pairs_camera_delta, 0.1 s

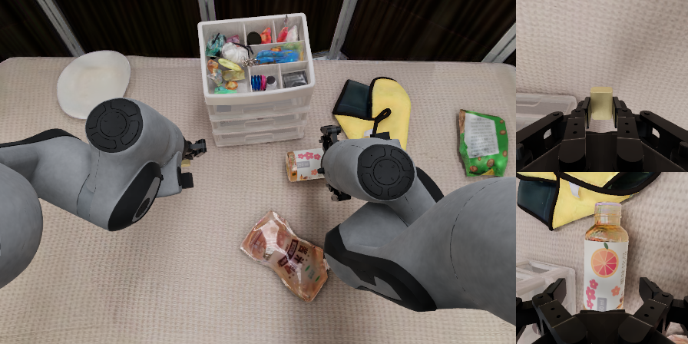R 145 -20 802, -4 -6 100, 17 98 7, 85. L -157 -35 795, 5 7 100, -99 14 4, 24. Camera 834, 0 -36 -93

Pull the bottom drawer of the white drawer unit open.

R: position x=-26 y=+2 z=-5 rotation rx=+1.1 ry=+2.5 rz=-12.7 | L: position x=+0 y=+0 z=+0 grip=-24
